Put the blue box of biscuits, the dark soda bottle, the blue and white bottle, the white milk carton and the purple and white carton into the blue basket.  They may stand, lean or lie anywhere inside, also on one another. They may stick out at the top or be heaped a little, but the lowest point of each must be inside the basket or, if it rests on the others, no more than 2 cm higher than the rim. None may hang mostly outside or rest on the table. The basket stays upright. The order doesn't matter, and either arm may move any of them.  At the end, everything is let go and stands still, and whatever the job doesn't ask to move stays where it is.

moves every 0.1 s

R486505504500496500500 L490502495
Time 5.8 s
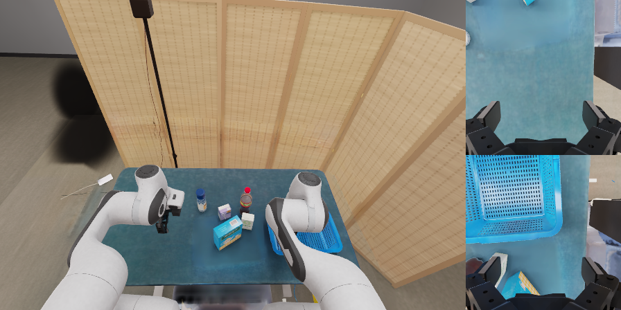C546 R563716352500600500498500400085e560631234 L439715355502600500497500400085e433632236

R473511507500492500500 L481504489
R463515510500489500500 L473506485500500501500
R455520512499488500500 L467509480
R453523512499487501500 L464510477
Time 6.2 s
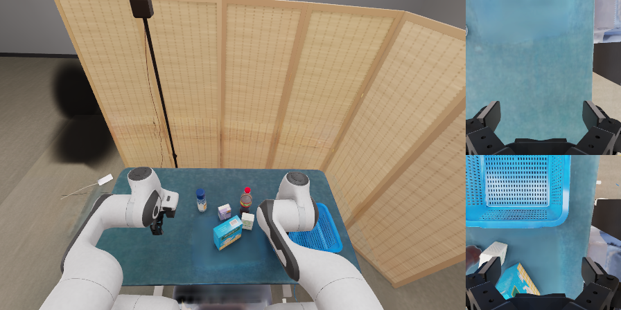C546 R554718354501600501507501400085e561630236 L433716353502600501498501400085e433633234

R455523512499488501500 L466510476499501502500
R455524513499487501500 L476507480
R455523513499487501500 L486505485
R456522513498487501500 L493504490
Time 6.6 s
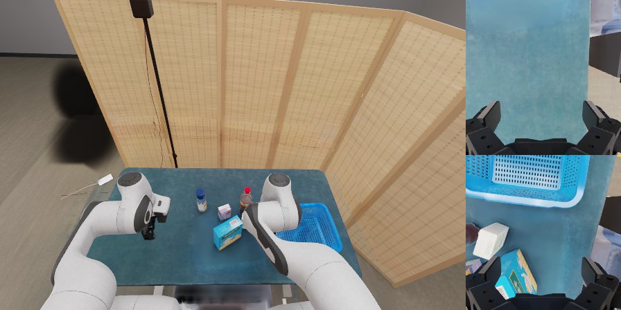C546 R543723357501600501518501402085e561628242 L427718349501600501499501400085e434635230

R455521514498487501500 L495504492
R453520515498486502500 L496504493
R454520516498487502500 L496503494
R453520516498486502500 L497502496
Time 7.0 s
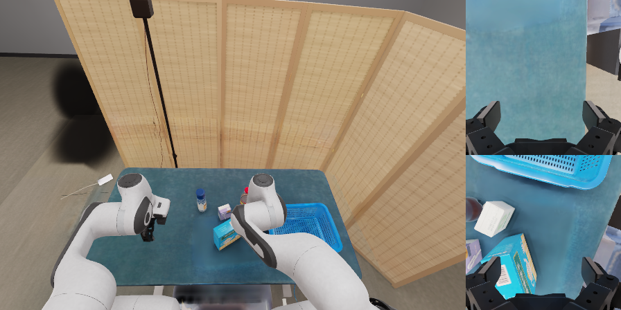C546 R529729360501600501531501405085e560625251 L426718347500600500497500400085e434636229

R453521516498486501500 L498500498
R454521515498487501500
R453523515498487501500
R454525515498487502500
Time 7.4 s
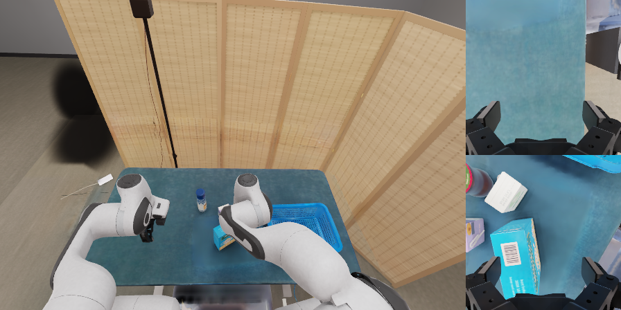C546 R517734363501600501543501410085e558623261 L426718347500600500497500400085e434636229

R458525515498488502500
R468520512498491501500
R476521510499493501500
R482521508499494501500
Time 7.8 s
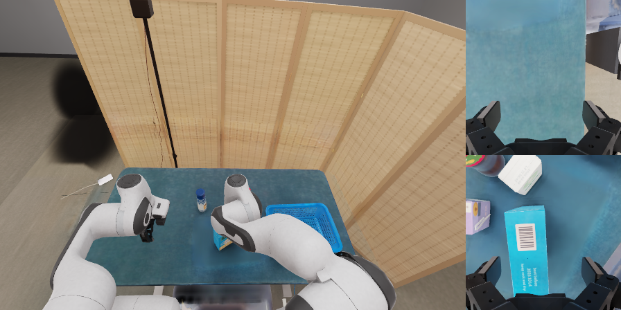C546 R508739366500600500550500413085e555623269 L426718347500600500497500400085e434636229

R486521507499495501500
R488520506499496500500
R489518505499496500500
R490516505500496500500
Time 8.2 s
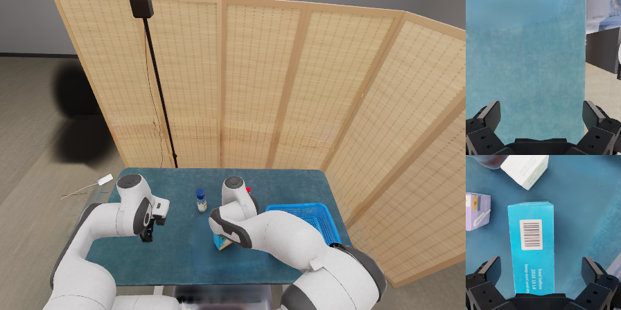C546 R505744366500600500552500414085e553623274 L426718347500600500497500400085e434636229

R491514505500496500500
R492513505500496500500
R492513505500496499500
R493512504500496499500
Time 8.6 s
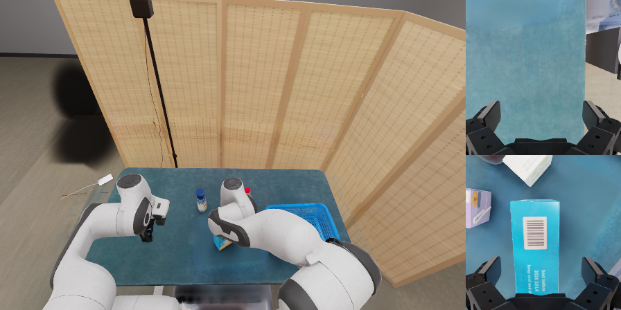C546 R504746367499600500553500415085e553624276 L426718347500600500497500400085e434636229

R494510504500497499500
R495507504
R496505504
R497504504
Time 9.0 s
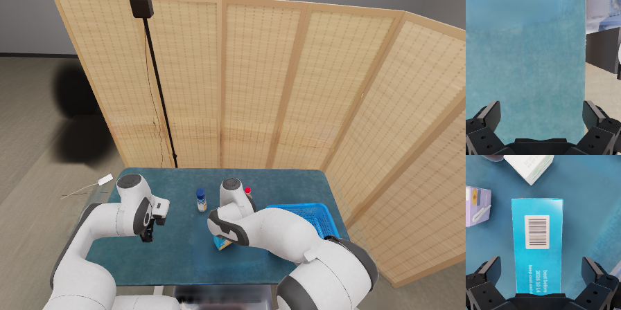C546 R503747367499600499554500416085e552624278 L426718347500600500497500400085e434636229

R497504503
R497504502
R498504502
R499502501
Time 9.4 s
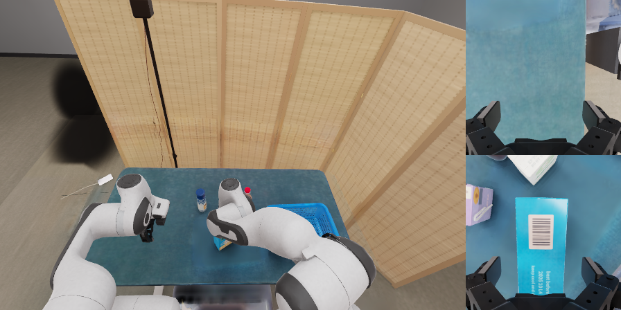C546 R502748368500600499555500417085e552624279 L426718347500600500497500400085e434636229

hold
hold
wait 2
R501505499
R500511498
